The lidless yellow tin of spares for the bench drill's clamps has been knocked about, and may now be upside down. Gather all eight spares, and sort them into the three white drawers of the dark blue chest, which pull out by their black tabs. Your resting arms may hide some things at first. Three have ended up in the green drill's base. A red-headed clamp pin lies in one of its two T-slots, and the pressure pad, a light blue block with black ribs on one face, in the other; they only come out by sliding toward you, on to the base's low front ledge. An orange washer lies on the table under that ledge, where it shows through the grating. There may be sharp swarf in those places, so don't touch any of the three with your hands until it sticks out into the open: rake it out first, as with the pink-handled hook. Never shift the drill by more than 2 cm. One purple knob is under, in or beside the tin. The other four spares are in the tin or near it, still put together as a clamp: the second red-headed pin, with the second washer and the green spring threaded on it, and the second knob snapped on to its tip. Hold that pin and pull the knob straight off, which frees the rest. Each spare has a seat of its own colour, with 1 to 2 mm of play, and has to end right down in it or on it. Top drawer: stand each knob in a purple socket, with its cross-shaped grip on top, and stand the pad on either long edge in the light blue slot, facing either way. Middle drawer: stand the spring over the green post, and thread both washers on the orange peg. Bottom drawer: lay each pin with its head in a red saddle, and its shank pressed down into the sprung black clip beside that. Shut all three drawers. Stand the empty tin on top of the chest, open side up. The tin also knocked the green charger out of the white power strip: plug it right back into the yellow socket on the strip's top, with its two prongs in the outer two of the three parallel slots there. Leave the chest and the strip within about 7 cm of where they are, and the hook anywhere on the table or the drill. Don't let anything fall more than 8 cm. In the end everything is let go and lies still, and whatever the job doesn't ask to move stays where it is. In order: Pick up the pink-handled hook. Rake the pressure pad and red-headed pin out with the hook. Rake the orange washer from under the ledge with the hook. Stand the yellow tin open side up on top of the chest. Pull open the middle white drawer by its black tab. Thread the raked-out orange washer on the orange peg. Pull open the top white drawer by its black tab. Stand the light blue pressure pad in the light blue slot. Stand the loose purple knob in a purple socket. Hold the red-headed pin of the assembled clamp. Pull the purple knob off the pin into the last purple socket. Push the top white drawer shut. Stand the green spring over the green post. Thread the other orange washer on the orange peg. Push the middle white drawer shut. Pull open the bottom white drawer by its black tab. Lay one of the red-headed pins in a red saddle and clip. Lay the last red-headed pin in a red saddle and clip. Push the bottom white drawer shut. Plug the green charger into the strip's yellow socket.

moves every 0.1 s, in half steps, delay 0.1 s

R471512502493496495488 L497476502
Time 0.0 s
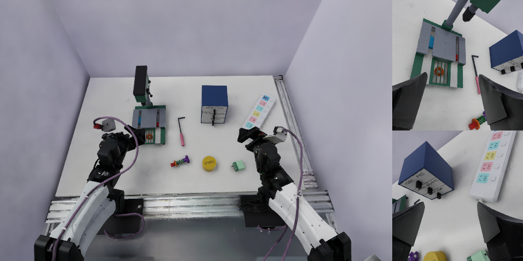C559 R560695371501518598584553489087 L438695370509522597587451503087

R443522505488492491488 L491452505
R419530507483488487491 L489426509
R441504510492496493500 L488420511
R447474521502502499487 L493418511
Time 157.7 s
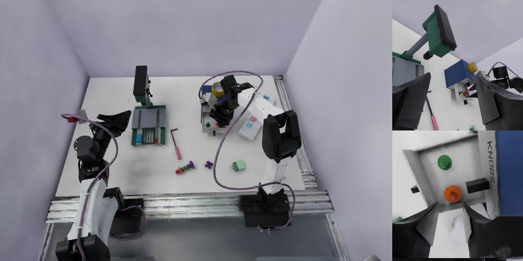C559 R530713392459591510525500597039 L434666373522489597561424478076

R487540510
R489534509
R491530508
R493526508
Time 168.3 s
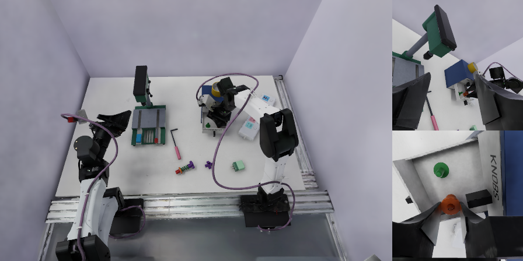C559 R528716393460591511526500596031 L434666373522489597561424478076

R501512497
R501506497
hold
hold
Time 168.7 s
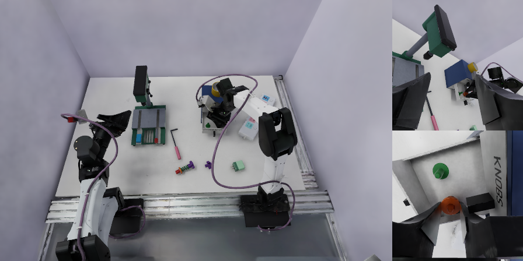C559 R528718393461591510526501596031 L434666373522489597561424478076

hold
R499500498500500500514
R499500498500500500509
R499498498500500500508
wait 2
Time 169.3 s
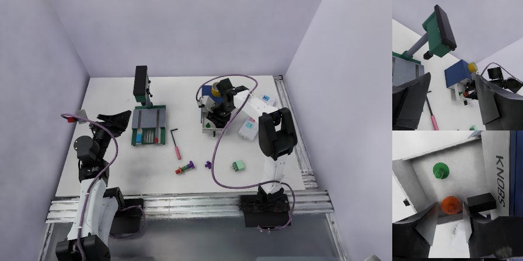C559 R528718393461591510526501596039 L434666373522489597561424478076

hold
R503476498
R508454498
R510432497505510501500
R508408502510518506500
R501400506518530511500
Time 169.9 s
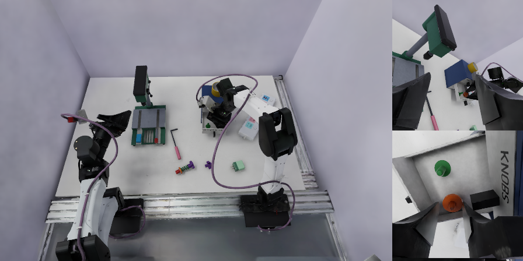C559 R529716391462592509528503596039 L434666373522489597561424478076

R491398512525538516500
R488412516527546519500
R486432515527548519500
R487450514524550518500
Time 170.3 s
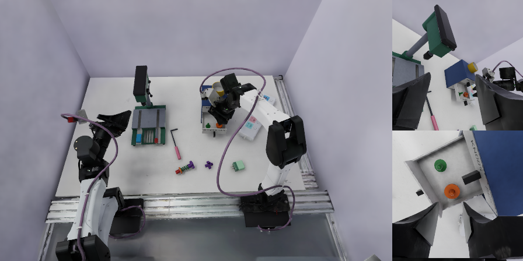C559 R530704392460588525546496589039 L434666373522489597561424478076

R482456517524550518500
R480456521528552521495
R482452524531552522495
R482452529533554522495
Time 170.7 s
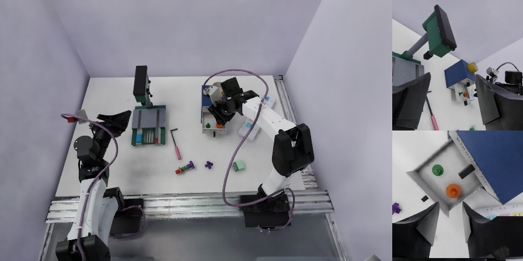C559 R529703391463584540565493575035 L434666373522489597561424478076

R483452530533554522500
R483456530533554522500
R486458531533554522500
R486460531535554521500
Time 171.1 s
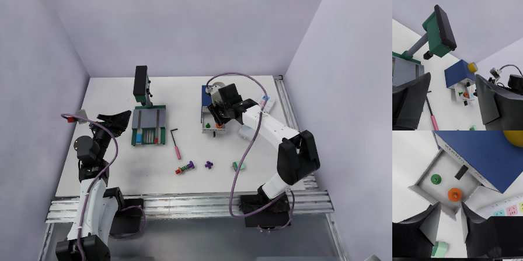C559 R527702392469577555581491558033 L434666373522489597561424478076

R487460530536556523500
R489462529536556523500
R492462530537556525500
R493466532537558525500
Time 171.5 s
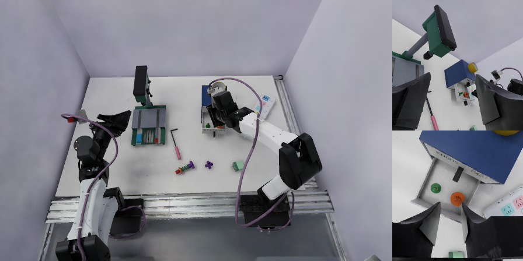C559 R525703393479570568592490537033 L434666373522489597561424478076

R495470531537556525500
R495468528532544521500
R497472527529538518500
R498478524525534516500
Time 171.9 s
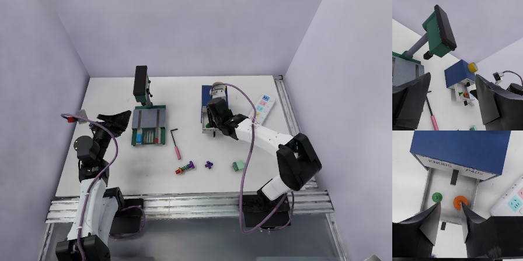C559 R525703394490561578598494518033 L434666373522489597561424478076

R496488521524532514500
R494498517521532513500
R496498516518526511500
R498492517516520507500
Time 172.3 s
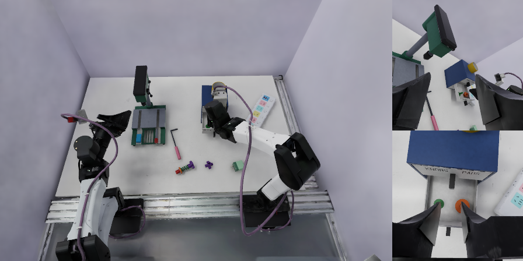C559 R524704395497556583600497506033 L434666373522489597561424478076

R500484516513514506500
R499484514512510505500
R499486510511506503500
R499488510510506501500
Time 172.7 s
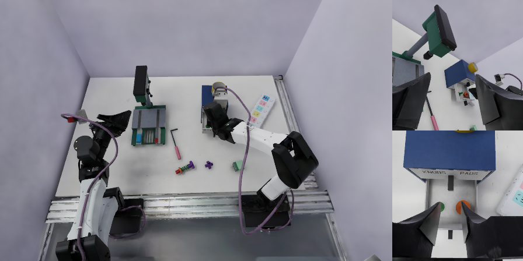C559 R525703396499554584600499502033 L434666373522489597561424478076

R498490508507504501500
R499492505
R498496504
R499496503
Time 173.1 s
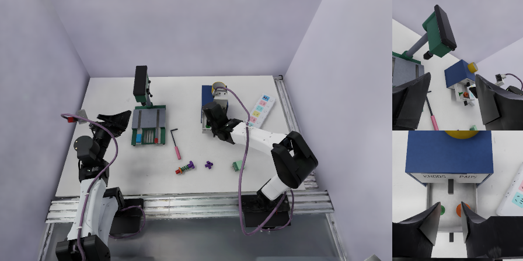C559 R525702397501551586600499500033 L434666373522489597561424478076

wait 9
R501504513
R502508524501500502500
R504510532
R502504531
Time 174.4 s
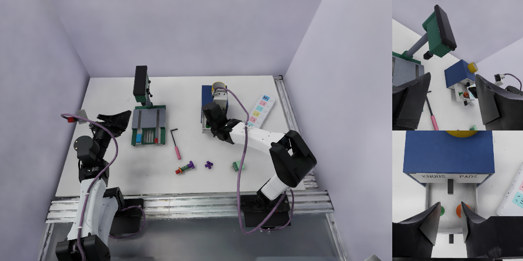C559 R524705398502552585600498499033 L434666373522489597561424478076

R503496533
R497490532505500504500
R495490531505498504500
R496494530
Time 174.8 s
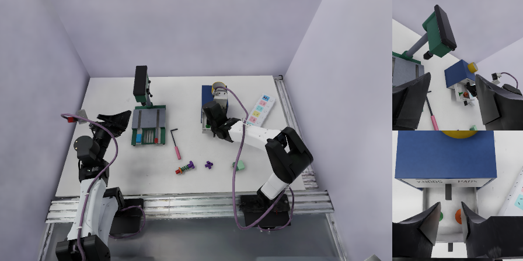C559 R525706401502552585600499498033 L434666373522489597561424478076

R500496528
R502496529
R499494523
R497490520
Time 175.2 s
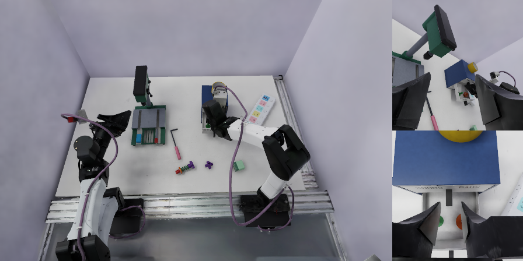C559 R525707403502552585600499498033 L434666373522489597561424478076

R497486515
R499486514
R499486514
R500488512
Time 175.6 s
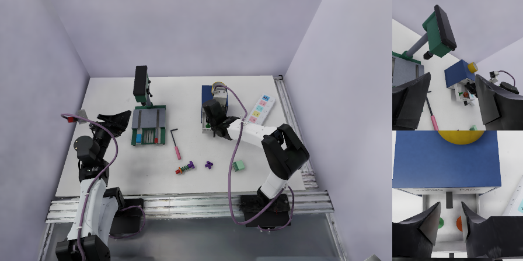C559 R525707403502552585600499498033 L434666373522489597561424478076

R500490512
R499492507
R499496503
hold
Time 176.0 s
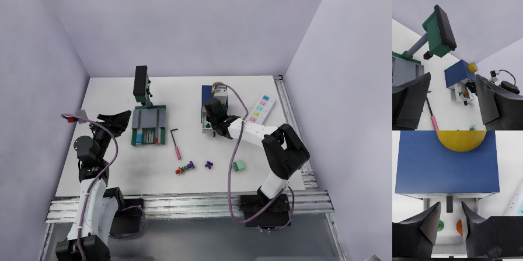C559 R525706405501551586600500499033 L434666373522489597561424478076

hold
hold
R500500500500500500467
R500500500500500500467
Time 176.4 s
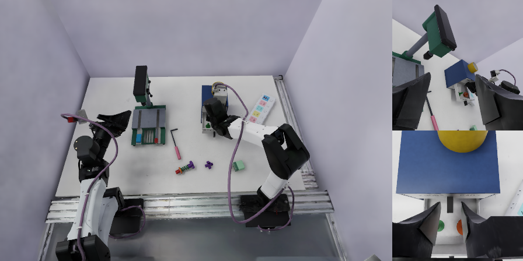C559 R525706405500551586600500500023 L434666373522489597561424478076

R500500500500500500478
R500500500500502500493
R500500500500502500492
R502500499500502500492
R497500470
R493500439500500500492
R495502438
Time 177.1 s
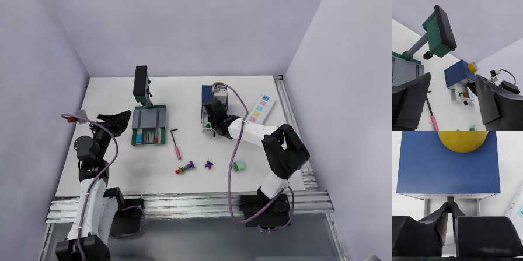C559 R524706404500551586600500500009 L434666373522489597561424478076

R500502415
R500502410
R500502419
R500502424
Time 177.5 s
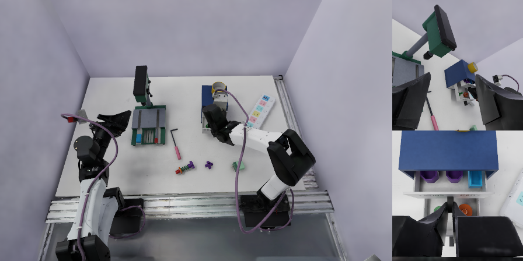C559 R524706394501551586600500499009 L434666373522489597561424478076

R499502434
R500502436
R500502440
R503502448
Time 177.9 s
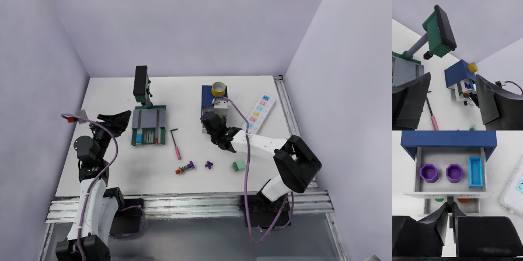C559 R524706387501551586600500499009 L434666373522489597561424478076

R502502455
R504502459
R503502461
R503502461
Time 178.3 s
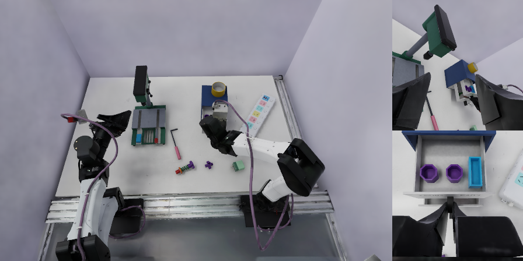C559 R524706384501551586600500499009 L434666373522489597561424478076

R503502461
R504502466
R505502472
R503502477
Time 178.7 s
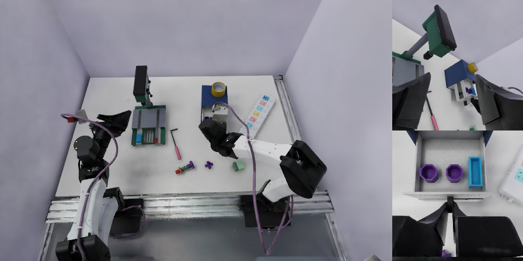C559 R524706381501551586600500499009 L434666373522489597561424478076

R504502479
R504502479
R504502479
R504502484
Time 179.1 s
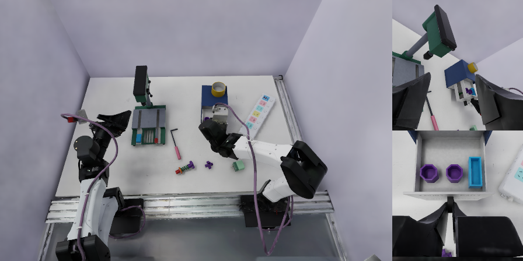C559 R524706380501551586600500499009 L434666373522489597561424478076

R504502491
R504502495
R504502495
R504502495
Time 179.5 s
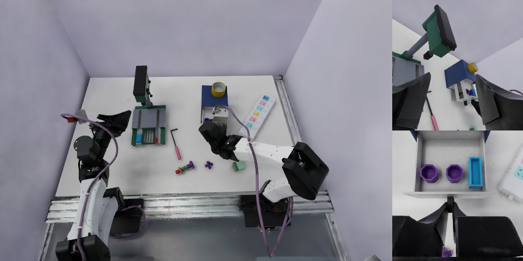C559 R524706380501550587600500499009 L434666373522489597561424478076

R502502496
R502502496
R502502496
R502502496
R502502496
R502502496
R502502496
R502502496496500498516 L498514501501512513500
R502502496496500498516 L498530504502524524500
R502502496496500498515 L496542505504534532500
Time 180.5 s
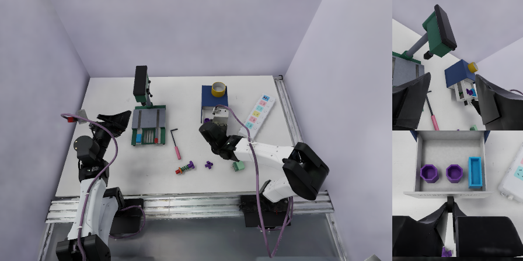C559 R523705379500550587600500500022 L433667373523490597563425477076

R505506501 L505548501507544540500
R505510504 L518546495510552542500
R504508507 L522542490514556545500
R502494492 L520538491517556546500
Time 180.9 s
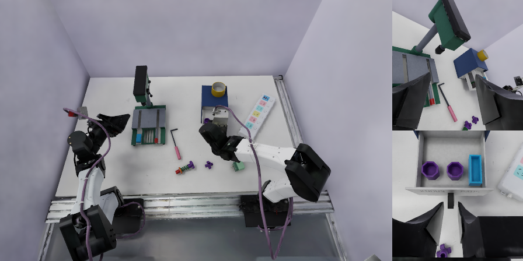C559 R524705378500551586600499500024 L430676376540497592568434469076

R498480476 L516534491518556547500
R504472454 L512526493521554548495
R511458438 L509518495523554549495
R524460429505502504500 L506530494519552545495
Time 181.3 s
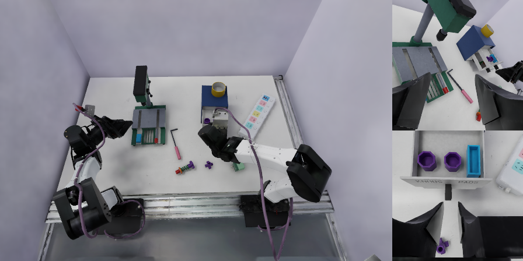C559 R524705372500553585600498501024 L431683376559504580570449450071

R542472423504504502500 L505542493511550540500
R547494437501506497500 L507540489505540529500
R542514457498506492500 L510544485504540528500
R532520479499508489500 L512548481502544529500
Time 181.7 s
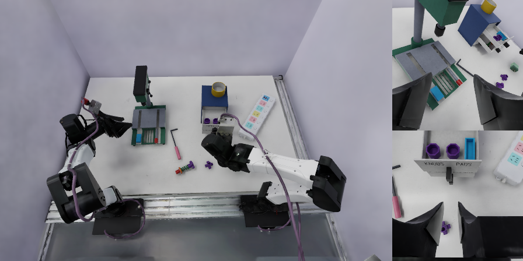C559 R527699363497551586600503502024 L430688378571513569568465436070

R523520492500506491500 L511554482502548531500
R518516495501504493500 L513556479499550531500
R514516497501502493500 L520560470499552531500
R513514495501502493500 L522558467499552531500
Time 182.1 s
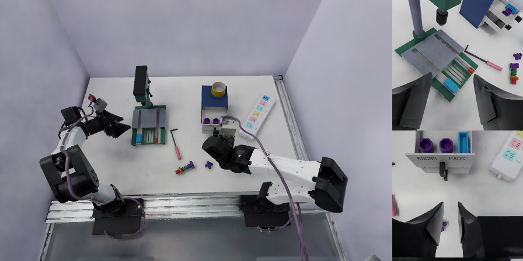C559 R529700362499551586600502500024 L426696381579525556561478424070

R510510497 L522556467500552532500
R506506499 L519550464498550533500
L514546469499550535495
L510544473499548535495
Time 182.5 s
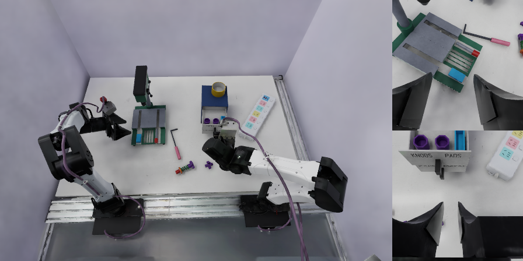C559 R530701362501551586600499499024 L427705381583540538545490411069

L508546474496548534500
L507546475495546532500
L505542476495544531500
L505536476494540526500
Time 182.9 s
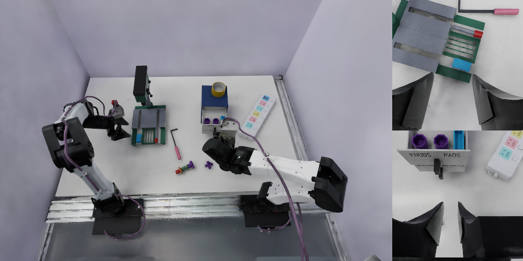C559 R530701362501551586600499499024 L426713381581555522526500403066

L505530476492534523500
L507518475492524514500
L508512474490520510500
L509510476491518508500
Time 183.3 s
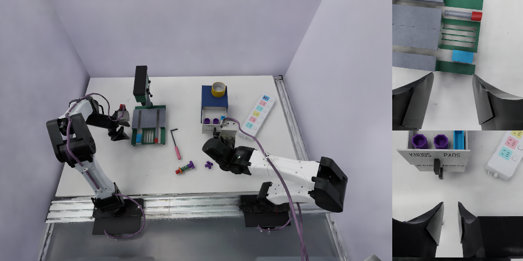C559 R530701362501551586600499499024 L425717381575564513513504401066

L510512478490518510500
L511514480490520510500
L511514480490520510500
L511508482490516506500
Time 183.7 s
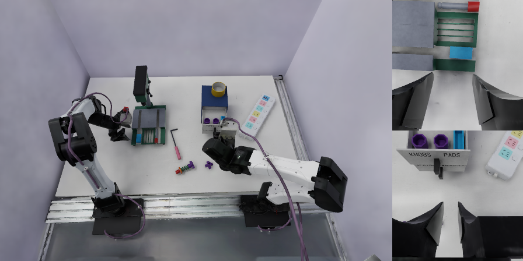C559 R530701362501551586600499499024 L424720381571570507505505400066

L510502481489510501500
L511498480489506497500
L513494479488504495500
L513494479488504495500
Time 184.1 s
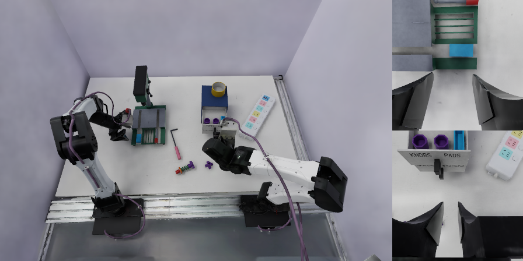C559 R530701362501551586600499499024 L424721381569572506502505400066

L513494479488504495500
L513494479488504495500
L512494481490502494500
L510496485493500495500
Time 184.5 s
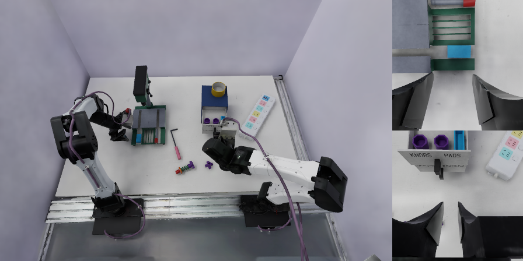C559 R530701362501551586600499499024 L425720379570571502501502400066

L506496490
L504498495
hold
hold
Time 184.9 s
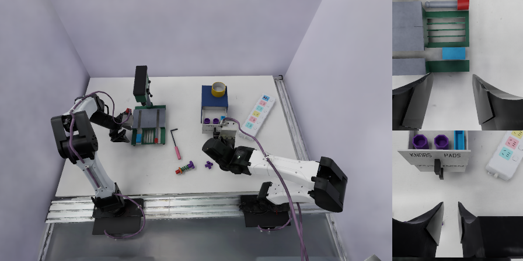C559 R530701362501551586600499499024 L425720378571571500501500400066

hold
L514510501
L525518500502496499500
L532526500
L532524503502494499500
L518510511506492499500
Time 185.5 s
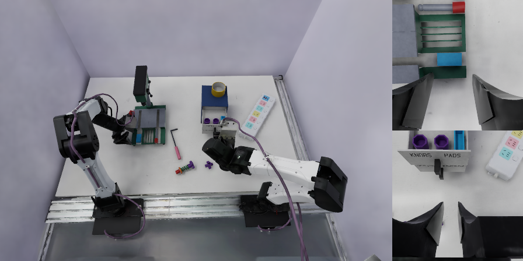C559 R530701362501551586600499499024 L429724376571571498500497400066

L512506514508492498500
L511504512506492499500
L514504513506494499500
L518504511506496499500
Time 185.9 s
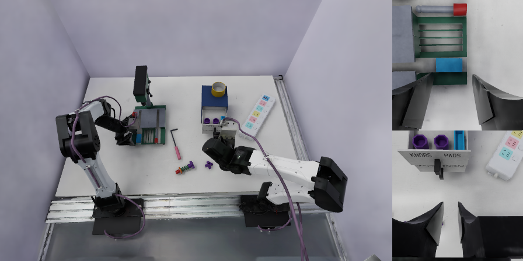C559 R530701362501551586600499499024 L430726377571571499501498400066

L518504511506496499500
L514504508506496499500
L509500508506496499500
L507498508505496497500
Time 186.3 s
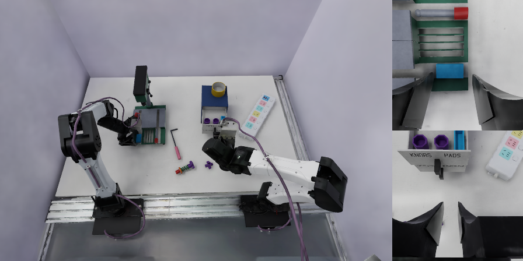C559 R530701362501551586600499499024 L432728377571571500501498400066

L504498507505496497500
L503496505504496500500
L505496504
L505496504
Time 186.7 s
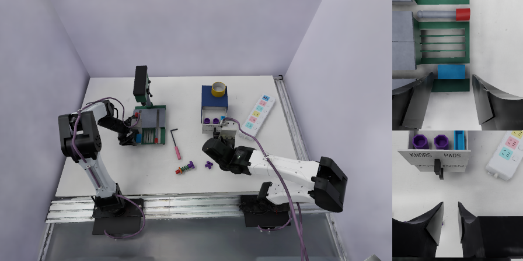C559 R530701362501551586600499499024 L433728378571571501502499400066

L504496502
L502496503
L501496502
L499496503
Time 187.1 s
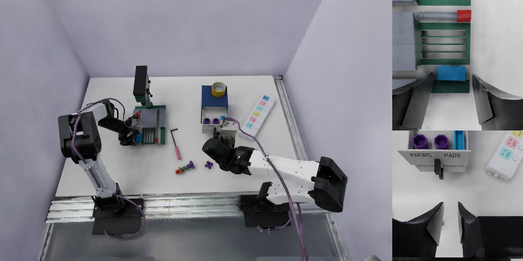C559 R530701362501551586600499499024 L433728378571571502503500400066

hold
hold
hold
hold
L500498500501500497460
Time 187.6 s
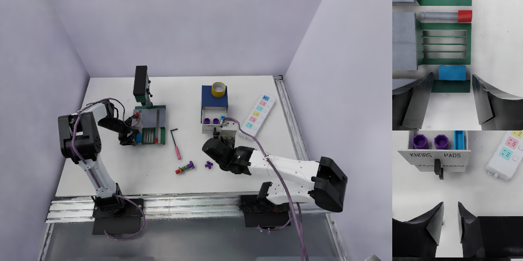C559 R530701362501551586600499499024 L433727378571571503503500400066

L500498500501500497460
L500500500500500500460
L500500500500500500460
L500500500500502500460
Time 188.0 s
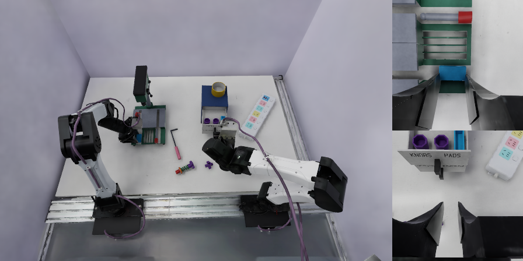C559 R530701362501551586600499499024 L433727378571570503504500400041

L497500499500500500460
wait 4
R477482492502492515500 L502474499
R454466487502484529500 L505450497
R439454482504480539500 L523426492505502493490
R432446481505476545500 L535412489514502488490
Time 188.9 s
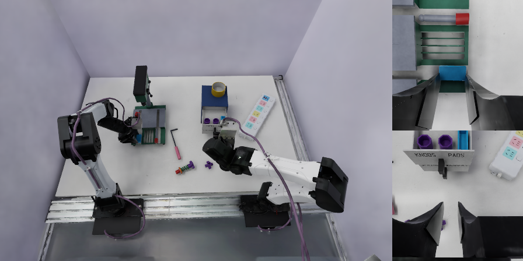C559 R526699361494550586600506503024 L433723377571570503504500400041

R437452483505478541500 L547416485513502483490
R440456484504480539500 L559426478513502479490
R442462483504480535500 L568438466511502475490
R442462483504480535500 L574444460509500472490
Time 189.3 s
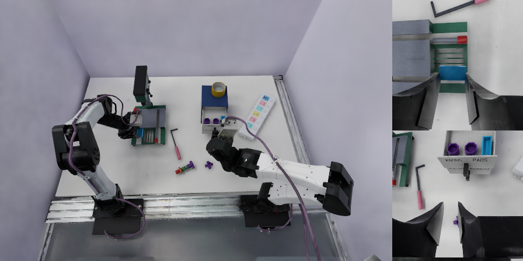C559 R519693359478546586596524512024 L440711375576564508502511401041

R454468485502484529500 L557456475508500477490
R454464485503484530500 L557452486512498477490
R452462484504482532500 L557450491514498476490
R445458481505480536500 L567446480515498473490
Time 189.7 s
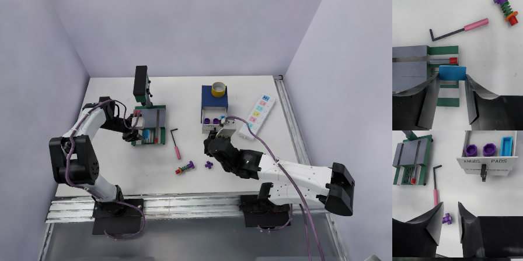C559 R513689357467542585592534519024 L449703370582556510502516401041

R454462485504484532500 L556452489514498476490
R452458484504484535500 L555448492514498476490
R449456483504482535500 L556448493513498474490
R445452481504480539500 L566444487514498471490
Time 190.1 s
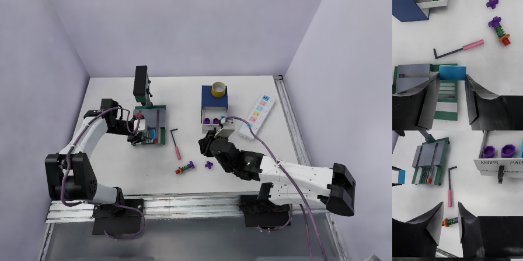C559 R507686356458536583586544525024 L457696366587547514503523403041

R453456483504482535500 L555450492514498476490
R452452481502482536500 L555444496516498475490
R450448480503482537500 L556442501516498475490
R446446478503482542500 L563440497516498472490
